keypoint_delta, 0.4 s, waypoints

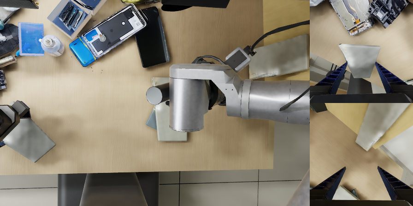R 317 766 32, 63 76 19, 59 -31 -74, 102. L -232 810 -95, 13 98 -12, 68 0 73, 91. Camera 859, 16 99 -3, 99 -16 0

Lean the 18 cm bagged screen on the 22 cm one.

R476492475399537449471544520 L500500500479500477521500523
